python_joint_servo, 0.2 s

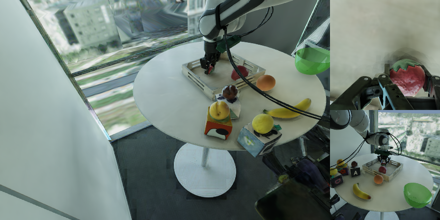R joints 1 63 1 -63 -2 125 -12, 772 29 22, 0 0 -100, -28 96 0, 46. Camera 156 509 496, 68 -22 -70, -41 -91 -12
arm.servo_j([0.018, 1.091, 0.025, -1.093, -0.027, 2.187, -0.213])
arm.gripper.move(0.046)

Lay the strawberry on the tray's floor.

arm.servo_j([0.018, 1.094, 0.026, -1.084, -0.026, 2.172, -0.217])
arm.gripper.move(0.006)
